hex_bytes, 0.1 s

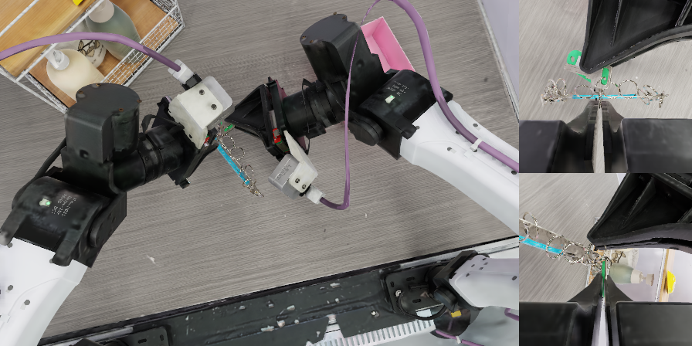R -41 537 177, -88 41 -25, -46 -86 21, 4. L -74 545 149, 63 60 49, 63 -3 -78, 2. Camera 764, 0 98 18, 100 0 0

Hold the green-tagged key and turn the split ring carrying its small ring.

800818812800800800FFF800800800800800800FFF
